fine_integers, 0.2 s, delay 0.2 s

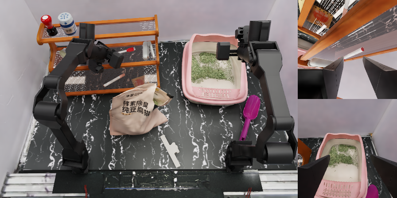R 353 -313 291, 78 -2 -62, -2 -100 0, 86. L 445 180 187, 59 -42 -69, 60 80 3, 38. Camera -270 -11 951, 53 4 -85, 0 -100 -4
35266,-31335,29144,28205,-269,13615,8600,44535,17992,18674,7634,22290,-2878,3804

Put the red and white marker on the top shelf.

35265,-31334,29147,28197,-267,13643,8600,46217,17276,17298,8441,22484,-1339,3790
